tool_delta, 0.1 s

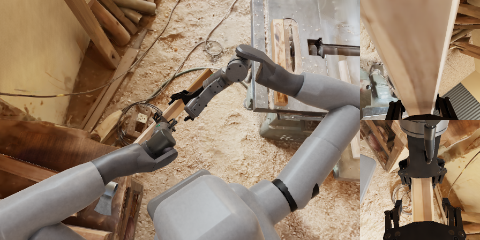R -2 775 294, -65 72 -23, -68 -42 60, 71. L -54 833 280, 0 83 55, -68 -41 61, 45. Camera 1003, 0 95 32, 100 0 0

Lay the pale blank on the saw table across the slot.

R500500500500500500501 L483504468499499500455
